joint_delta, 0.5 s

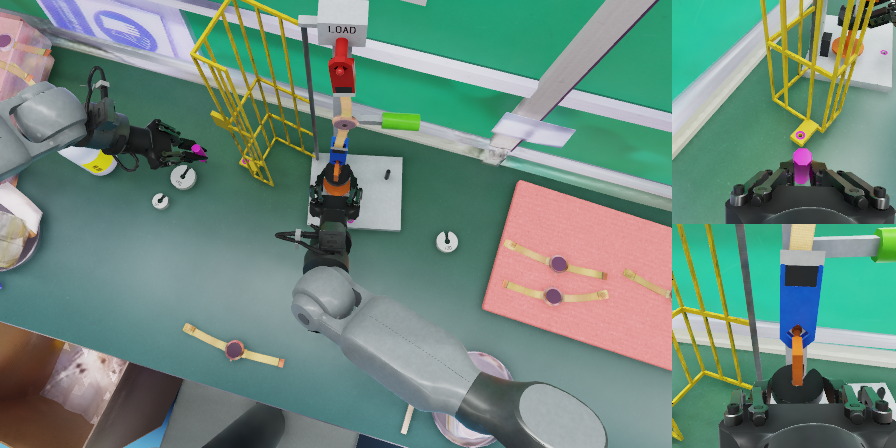R joints -1 51 -68 102 86 3 53, 603 -50 107, 84 19 -51, 22 -98 0, 54. L joints -24 -35 85 -76 -60 12 35, 569 226 100, 30 -57 -77, -88 -47 0, 17. Camera 295 -137 997, 23 7 -97, 28 -96 0

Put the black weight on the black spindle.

R488483489565476513548459 L500500500500500500500483
